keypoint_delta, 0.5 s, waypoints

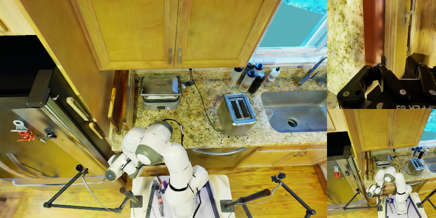R -256 1452 415, 13 85 51, 2 51 -86, 44. Camera 1414, 0 86 51, 100 0 0

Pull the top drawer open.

R493528516490511488490501493
